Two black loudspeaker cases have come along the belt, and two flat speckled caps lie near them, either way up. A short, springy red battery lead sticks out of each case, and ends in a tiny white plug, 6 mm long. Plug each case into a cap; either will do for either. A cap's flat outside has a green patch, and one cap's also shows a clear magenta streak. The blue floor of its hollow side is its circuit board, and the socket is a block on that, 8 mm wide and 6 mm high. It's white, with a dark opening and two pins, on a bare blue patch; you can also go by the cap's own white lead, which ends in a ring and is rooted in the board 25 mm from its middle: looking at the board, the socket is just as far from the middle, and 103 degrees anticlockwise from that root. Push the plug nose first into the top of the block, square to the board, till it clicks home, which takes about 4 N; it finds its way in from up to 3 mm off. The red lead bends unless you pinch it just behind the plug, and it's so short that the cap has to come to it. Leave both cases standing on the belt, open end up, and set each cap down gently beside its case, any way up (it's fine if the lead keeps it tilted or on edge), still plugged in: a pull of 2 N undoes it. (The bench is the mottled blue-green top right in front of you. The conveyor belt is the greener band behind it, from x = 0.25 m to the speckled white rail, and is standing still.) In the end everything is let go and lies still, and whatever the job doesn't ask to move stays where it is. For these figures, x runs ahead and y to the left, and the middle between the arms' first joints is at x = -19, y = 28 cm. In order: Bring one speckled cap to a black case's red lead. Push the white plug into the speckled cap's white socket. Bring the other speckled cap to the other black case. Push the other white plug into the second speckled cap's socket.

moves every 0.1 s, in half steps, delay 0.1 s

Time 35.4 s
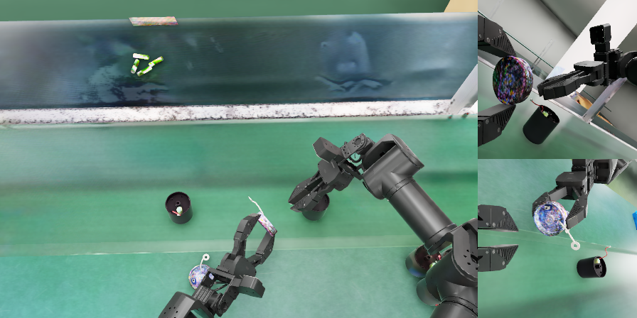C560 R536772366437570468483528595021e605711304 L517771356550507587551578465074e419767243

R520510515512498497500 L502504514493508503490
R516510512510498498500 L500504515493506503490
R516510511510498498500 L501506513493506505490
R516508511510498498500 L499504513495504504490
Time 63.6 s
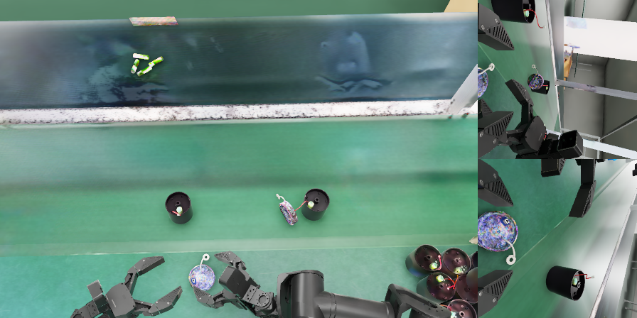C560 R472795327431558544553499585096e599749281 L459775323583509555556483419093e387737215

R492504492 L495498498e506504493
R494506492 L495500498499500498500e506504493
R494506492 L495500498
R493506490 L493500499
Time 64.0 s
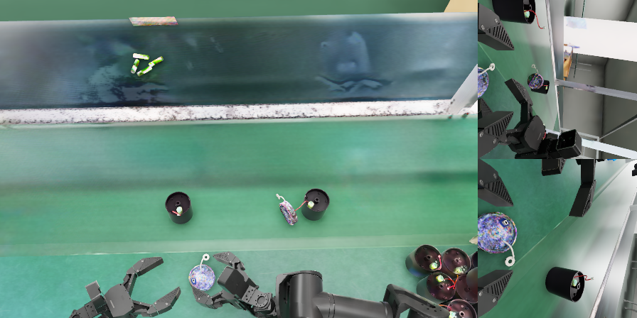C560 R471795327431558544553499585096e598750280 L458775323583509555556483419093e388737214

R493506490e493512490 L493498499
R493506490498502501500e493512488 L493498499
R494504492 L495498498501498497500
R495502493 L496500500
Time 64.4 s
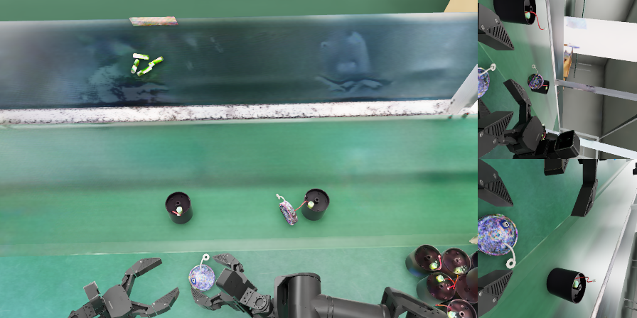C560 R471796326431558544554499584096e598751279 L457775322583508556556482419093e388736214

R497502493
R497502493
R497502493
R498502495
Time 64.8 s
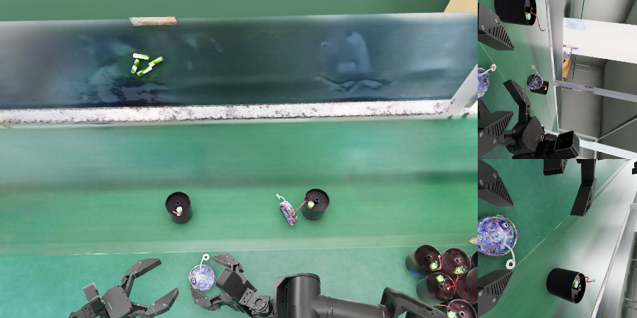C560 R471796326431558544554500584096e597751279 L457775322582508556557482419093e388737214

R497500497
hold
hold
hold
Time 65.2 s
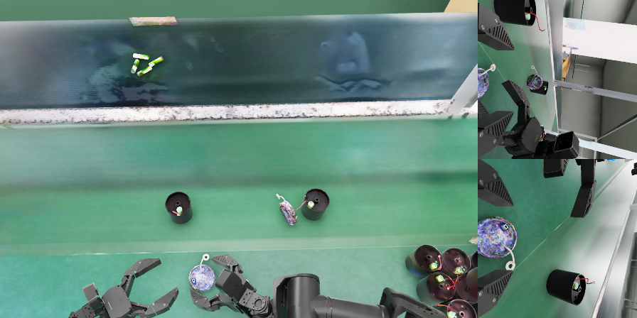C560 R470796326431557544554500584096e597751279 L457775322582508556557482419093e388737214

hold
R498508501
R497514503500504500500
R495514504
R495512502500504500500
R495510504
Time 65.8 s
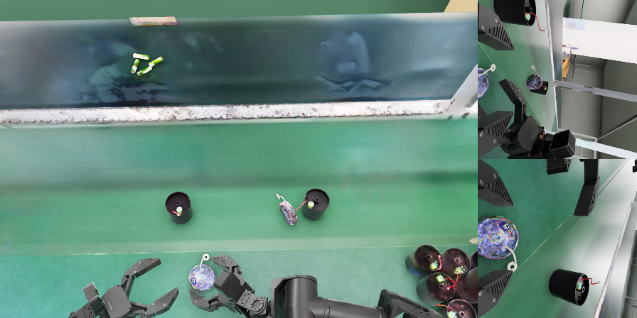C560 R469798326432558545556500583096e596752278 L457775322582508556557482419093e388737214

R496510502500504500500
R496508502
R496506502500504500500
R497506503
